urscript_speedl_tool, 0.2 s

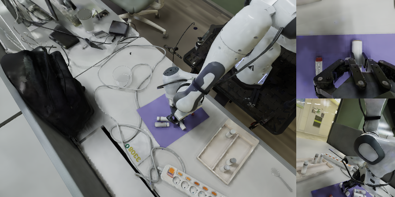R 159 963 348, 22 91 -35, -85 0 -52, 23. Camera 983, -1 89 46, 100 1 0

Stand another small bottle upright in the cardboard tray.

speedl(in_tool([0.019, -0.003, -0.033, 0.01, -0.01, 0.01]), a=5)
rq_move(255)
